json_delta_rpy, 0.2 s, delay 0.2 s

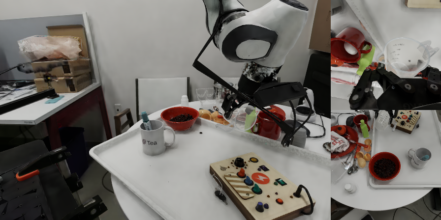R 700 -81 119, 17 36 -92, -92 38 -2, 74. Camera 155 -369 396, 59 71 -39, 75 -66 -7

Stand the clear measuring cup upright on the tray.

{"arm": {"position": {"x": -0.3, "y": -0.3, "z": 0.2}, "grip": 0.40}}
